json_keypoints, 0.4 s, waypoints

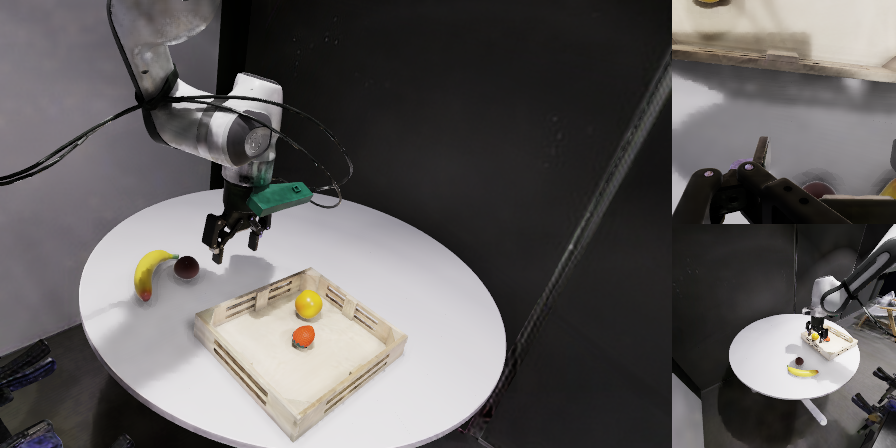R 610 31 121, -2 2 -100, -100 1 2, 84. Camera 106 -480 578, 77 46 -44, 58 -79 20
{"arm": {"points": [612.8, 29.2, 241.4, 662.0, 30.6, 120.2, 558.1, 31.5, 122.6]}}

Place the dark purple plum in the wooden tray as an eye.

{"arm": {"points": [594.8, 185.7, 220.6, 643.6, 202.1, 100.5, 545.2, 169.6, 100.8]}}
